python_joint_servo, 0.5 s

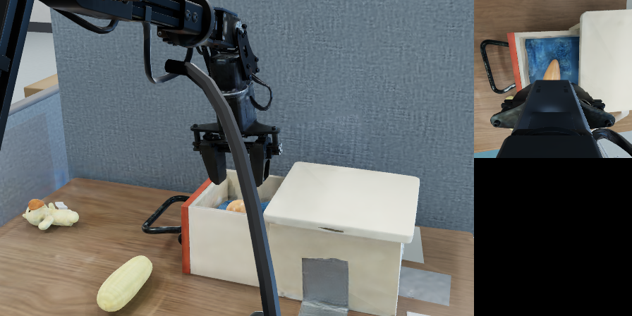R joints -2 29 -14 -4 70 0, 407 -35 120, 4 -10 -99, -3 -99 10, 44. Camera -173 -244 389, 87 32 -38, 34 -94 0
arm.servo_j([-0.031, 0.511, -0.240, -0.063, 1.225, -0.005])
arm.gripper.move(0.044)

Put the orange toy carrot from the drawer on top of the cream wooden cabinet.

arm.servo_j([-0.032, 0.552, -0.199, -0.064, 1.148, 0.005])
arm.gripper.move(0.043)
